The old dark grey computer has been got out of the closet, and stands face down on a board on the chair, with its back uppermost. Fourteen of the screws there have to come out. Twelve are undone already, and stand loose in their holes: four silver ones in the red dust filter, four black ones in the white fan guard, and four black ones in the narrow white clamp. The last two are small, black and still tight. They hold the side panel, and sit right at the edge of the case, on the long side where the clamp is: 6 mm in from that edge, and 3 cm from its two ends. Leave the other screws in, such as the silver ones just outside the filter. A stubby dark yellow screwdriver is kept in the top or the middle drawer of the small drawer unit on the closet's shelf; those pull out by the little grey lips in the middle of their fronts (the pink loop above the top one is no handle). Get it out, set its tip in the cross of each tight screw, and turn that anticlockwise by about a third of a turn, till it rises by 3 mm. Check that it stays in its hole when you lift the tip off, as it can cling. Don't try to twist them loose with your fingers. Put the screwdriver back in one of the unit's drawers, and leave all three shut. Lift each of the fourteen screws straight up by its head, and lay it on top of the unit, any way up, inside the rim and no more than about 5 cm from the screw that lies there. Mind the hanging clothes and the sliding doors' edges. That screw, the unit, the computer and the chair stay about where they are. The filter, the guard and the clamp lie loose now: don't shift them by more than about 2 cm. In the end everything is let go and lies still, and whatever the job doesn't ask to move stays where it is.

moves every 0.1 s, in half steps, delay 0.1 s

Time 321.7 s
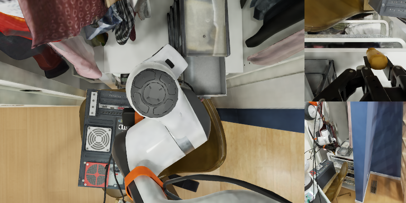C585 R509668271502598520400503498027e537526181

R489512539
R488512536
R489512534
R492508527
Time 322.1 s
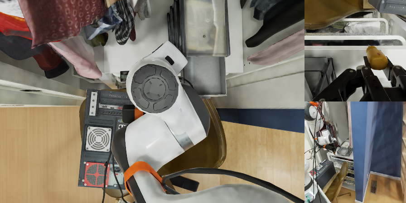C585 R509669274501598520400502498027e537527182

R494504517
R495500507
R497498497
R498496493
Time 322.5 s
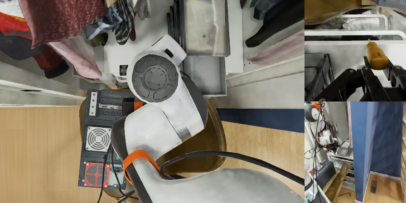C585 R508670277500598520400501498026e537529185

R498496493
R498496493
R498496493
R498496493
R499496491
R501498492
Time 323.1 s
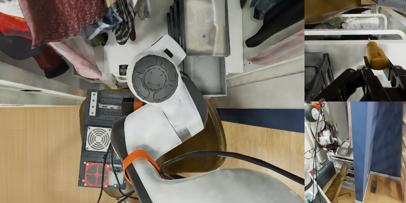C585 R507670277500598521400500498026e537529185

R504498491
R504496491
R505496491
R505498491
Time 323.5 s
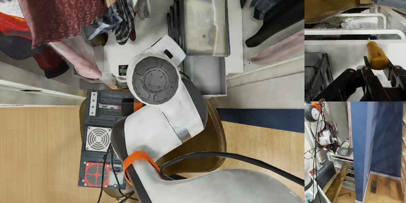C585 R507669277499598521400500498026e537528185

R505500491
R505502493
R504502495
R503502497
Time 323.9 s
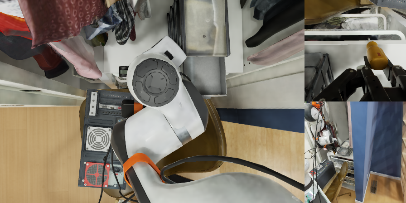C585 R508669276499598521400500498026e537528184

hold
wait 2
R496502471500506500490
R493502441499512502490
R487500416499516502490
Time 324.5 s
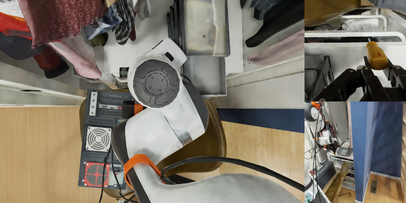C585 R508670273500598520400500500026e537527183

R487494427502514501490
R474496428504518501490
R462498432506524502490
R456502436507526503490
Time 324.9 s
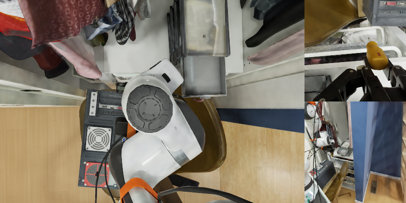C585 R505671262501598519400499509026e534524178

R438510444507530503490
R427514457507536503490
R430514471505534504490
R424518481507534505490
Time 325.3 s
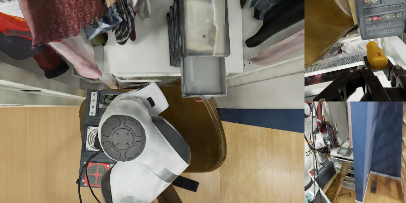C585 R495672252502598520403497526026e528523175

R421524489505536504490
R426530493506534502490
R418538507504532501490
R414542523504530501490
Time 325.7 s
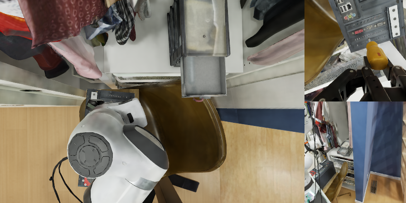C585 R483674248503598520410494543026e522524175

R414544533504530500490
R441538535503522497490
R448538540501516496490
R456534543501514496490
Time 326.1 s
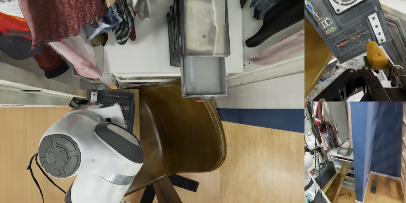C585 R473677249503598521415491553026e515527177

R459532544501512496490
R459532540501512496490
R461530534501510496490
R465528529501508496490
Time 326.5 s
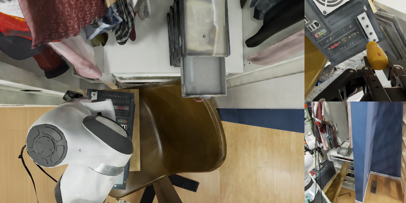C585 R469679253504598521418491557026e512530179

R468526526501508496490
R474526524501506496490
R474526524500506496490
R474524522500506496490
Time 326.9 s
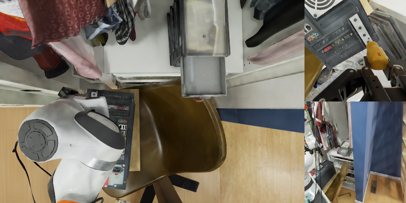C585 R465680255504598521420490559026e510532181

R477524521500506496490
R481522516
R484520513
R488520510
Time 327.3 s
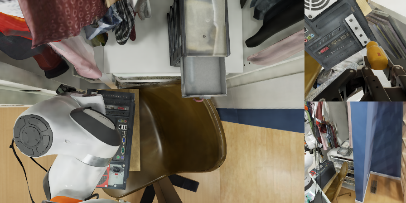C585 R464681256505598521421491560026e509534181

R488518510
R488518508
R490516509
R493512508
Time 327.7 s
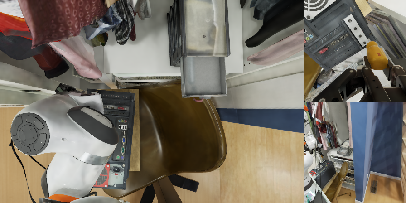C585 R463682256506598521421492561026e508535182

R498508506
R502502505
R504498501
R504496500
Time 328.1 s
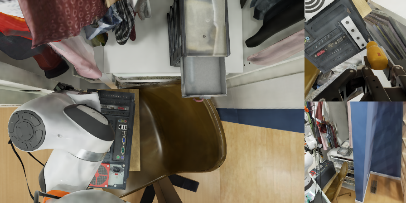C585 R462684257506598521421492561026e507536183

R504494500
R503494499
R503494499
R501494496
R501496496
R501496496
R503496497
R503496499
R503496497
R503496497
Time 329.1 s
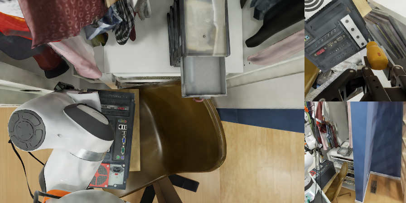C585 R462683258506598521421492561026e507536183

R503498497
R504500495
R504500495
R503500497
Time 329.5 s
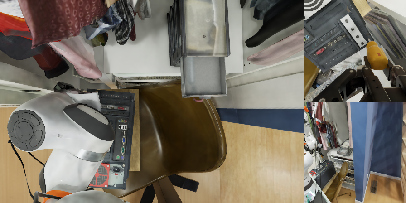C585 R462683257507598521421492561026e507536183

hold
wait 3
R500502500
R498504499500498500490
R497506501
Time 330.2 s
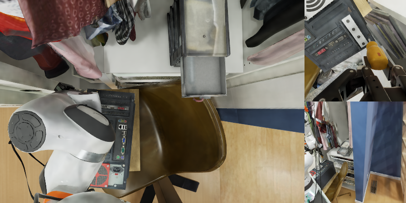C585 R463683257507598521421492561026e507536183

R496508500500496500490
R496510500
R493510502
R493512502
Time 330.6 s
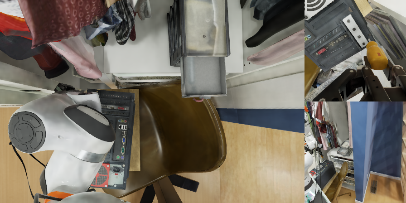C585 R463683257507598521421492560026e507536183

R491512501
R491514501
R491514501
R490514503
R489514502
R489516502
R489516502
R490514505
R490510509
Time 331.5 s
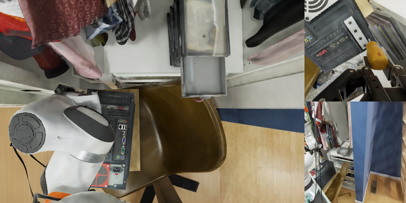C585 R463685256507598521420493560026e507536183

R489508511
R489506511
R491506512
R493506508
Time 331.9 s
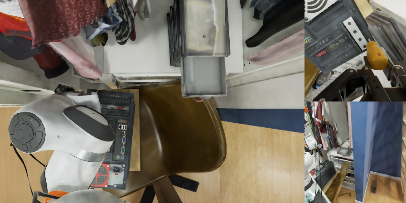C585 R462685257507598521420493560026e506537183

R498504506
R499504504
hold
hold
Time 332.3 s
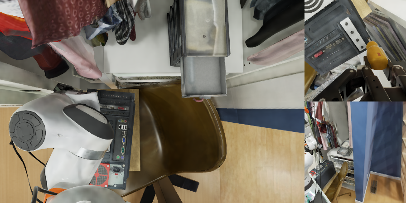C585 R461686257506598521420492560026e506538184

R502500501
hold
R502502501
hold
hold
hold
R500502500
hold
R500502500
R499502502
R501502503
R501502503
R501502503
R501504503
R501504503
R501504503
R501504503
R501506503
R501506503
R501506503
R501506503
R502506501
R502506501
R502508501
R502508501
R502508501
R503508503
R503510503
R503510503
R500500500
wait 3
R498502499
R499504497500498500490
R497506497500496500490
R497506497501492498490
R497506497501486498490
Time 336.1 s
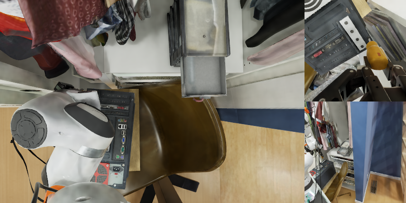C585 R461687258506597521420492559026e505539185

R495508496501482496490
R495508496501474496490
R493508495501470496490
R494506493500460494490
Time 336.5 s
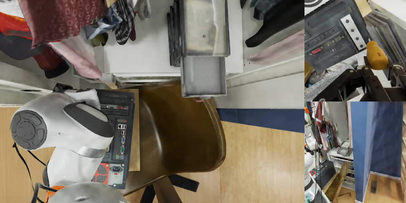C585 R461687258506597523414493551026e505539185

R492508493500452494490
R492508493501448492490
R493506491500446494490
R495508492500446494490
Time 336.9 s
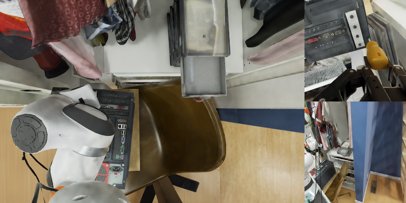C585 R460687259504597525404497529026e506539185

R495508490500446494490
R496506488502444494490
R497508486502444494490
R498508484502444494490
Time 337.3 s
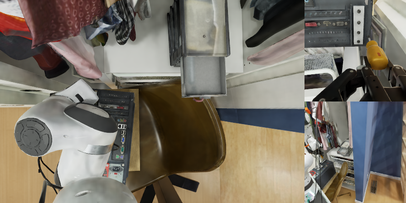C585 R459687259501596527400500503026e507539186

R498506482502444494490
R501506481501444492490
R502504479501446492490
R502504479501446492490
